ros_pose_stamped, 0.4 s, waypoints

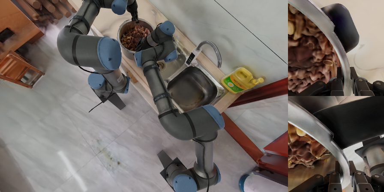R 307 386 924, -44 38 -81, -65 -76 0, 16. L 477 569 924, 17 -15 -97, 65 76 0, 15. Camera 27 -29 1819, 14 17 -97, 76 -65 0
right_pose: {position: {x: 0.3072, y: 0.3862, z: 0.9240}, orientation: {x: -0.894, y: 0.328, z: 0.287, w: 0.107}}
right_gripper: {position: 0.0160}
left_pose: {position: {x: 0.4768, y: 0.5694, z: 0.9244}, orientation: {x: 0.342, y: 0.932, z: -0.042, w: 0.109}}
left_gripper: {position: 0.0150}

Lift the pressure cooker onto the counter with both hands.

right_pose: {position: {x: 0.2897, y: 0.4330, z: 0.9103}, orientation: {x: -0.903, y: 0.299, z: 0.293, w: 0.094}}
right_gripper: {position: 0.0002}
left_pose: {position: {x: 0.4484, y: 0.6268, z: 0.9123}, orientation: {x: 0.310, y: 0.944, z: -0.038, w: 0.110}}
left_gripper: {position: 0.0000}
